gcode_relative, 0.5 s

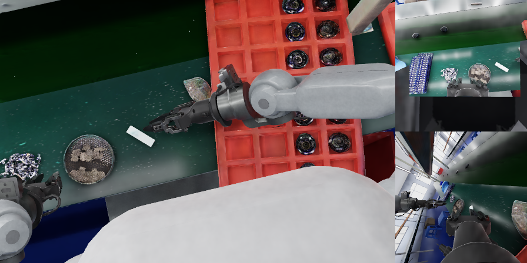R 312 39 79, 7 87 -49, 48 -46 -75, 34. L 252 285 84, 40 -3 -92, -10 -99 -1, 34. Camera 113 -25 1086, 16 -4 -99, -23 -97 0

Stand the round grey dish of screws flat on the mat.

T1 G91 G1 X-0.2 Y1.4 Z0.3 A0.0 B0.0 C0.0 S35.4
T2 G91 G1 X0.0 Y0.0 Z0.0 A0.0 B0.0 C0.0 S34.5
